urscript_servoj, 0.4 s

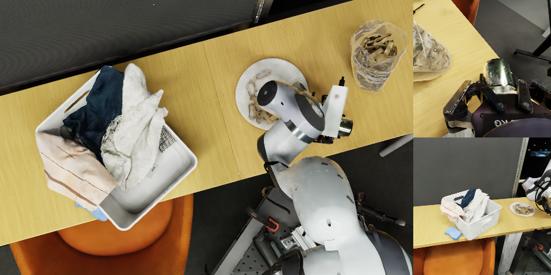R joints -25 46 -18 -102 -33 118 -40, 311 -476 65, -68 -29 -68, -40 92 0, 62. Camera 546 -154 1315, 5 -5 -100, -80 -60 -1
servoj([-0.4446, 0.8032, -0.3068, -1.7795, -0.5783, 2.0650, -0.7064])
rq_move(77)

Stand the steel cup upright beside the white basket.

servoj([-0.4451, 0.8013, -0.3025, -1.7766, -0.5688, 2.0665, -0.7089])
rq_move(193)
